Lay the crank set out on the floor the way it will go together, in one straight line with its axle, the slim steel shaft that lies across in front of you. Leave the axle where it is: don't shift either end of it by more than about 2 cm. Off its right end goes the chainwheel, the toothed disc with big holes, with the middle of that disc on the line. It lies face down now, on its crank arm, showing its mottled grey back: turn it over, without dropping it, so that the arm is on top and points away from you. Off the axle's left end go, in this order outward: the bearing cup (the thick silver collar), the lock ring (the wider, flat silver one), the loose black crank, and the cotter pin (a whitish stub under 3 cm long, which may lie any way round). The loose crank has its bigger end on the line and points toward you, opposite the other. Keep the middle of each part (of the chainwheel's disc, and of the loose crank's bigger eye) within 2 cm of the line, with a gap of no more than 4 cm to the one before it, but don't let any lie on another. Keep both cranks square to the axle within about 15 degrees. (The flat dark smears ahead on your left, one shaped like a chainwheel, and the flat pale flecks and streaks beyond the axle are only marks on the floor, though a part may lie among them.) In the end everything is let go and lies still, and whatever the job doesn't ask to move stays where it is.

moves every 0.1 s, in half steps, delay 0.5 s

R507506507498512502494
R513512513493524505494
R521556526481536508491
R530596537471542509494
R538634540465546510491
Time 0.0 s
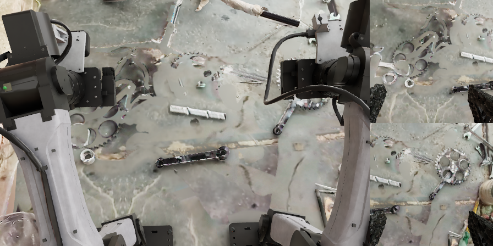C570 R559643324496587549600500508094 L451644318498589545600500504094

R542648541463548510494
R544650539463548508491
R548646537465550506493
R547644531463548506490
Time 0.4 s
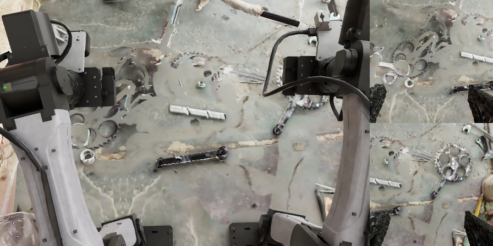C570 R561653327497592539600506494082 L451644318498589545600500504094

R542644523459546506494
R537624516461540504491
R531606509463536504494
R525566507476528499495
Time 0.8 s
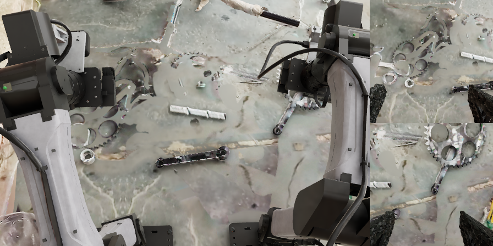C570 R566679332496599516596508472070 L451644318498589545600500504094

R523532510486520497500
R517506508494512495500
R514496505496508496500
R512498497494508495500
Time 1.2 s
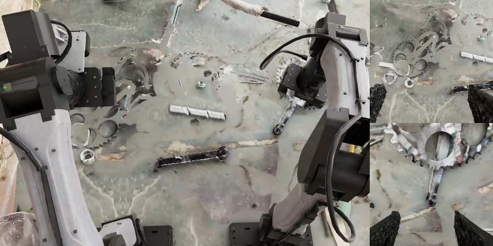C570 R570700334492600496589505455060 L451644318498589545600500504094

R513500495492506497500
R513500493492506497500
R511500493492506497500
R507500487492504497500
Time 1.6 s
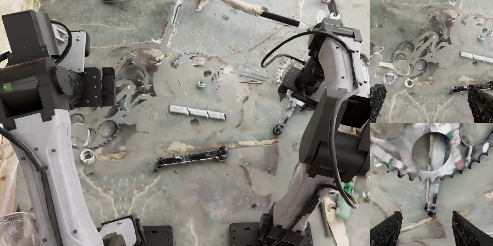C570 R570703336492600494587504451058 L451644318498589545600500504094

R503500486492504497500
R501500486492502499500
R499500488494500499500
R499500492
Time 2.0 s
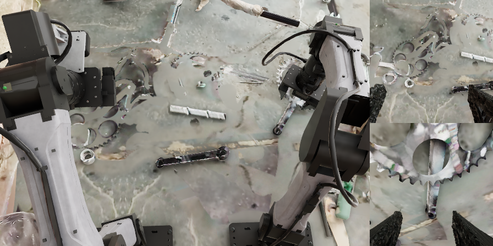C570 R572703337493600495586504449058 L451644318498589545600500504094

R499498494
R498500496
hold
hold
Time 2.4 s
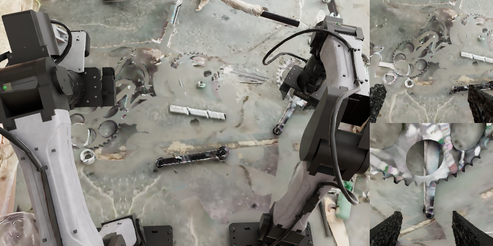C570 R572703336494600493586502448058 L451644318498589545600500504094

hold
R503512512506498501500
R505522525512496499500
R506546523510496499500
